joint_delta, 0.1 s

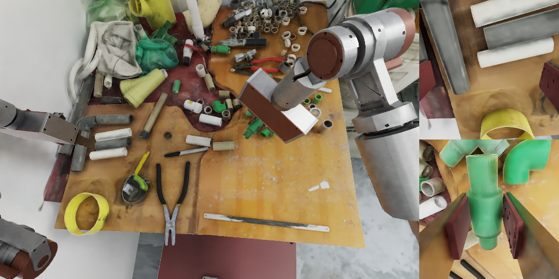R joints 154 -94 -119 -51 36 99 66, 580 -76 73, 9 25 -96, -59 -77 -25, 25. L joints -116 -88 105 -109 -11 132 -19, 479 415 106, 4 -1 -100, -3 -100 1, 84. Camera 348 -58 589, 32 18 -93, 13 -98 -15

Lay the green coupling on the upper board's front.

R455506461421560548377493
